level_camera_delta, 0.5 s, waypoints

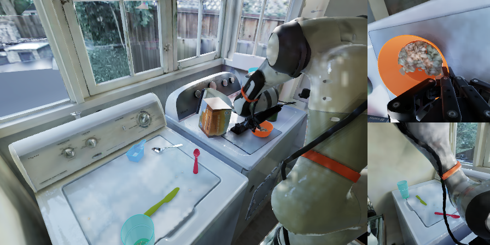R 386 606 835, 25 96 13, -85 29 -44, 4. Camera 652, 0 56 83, 100 0 0

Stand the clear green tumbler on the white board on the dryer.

R499498495499500500535
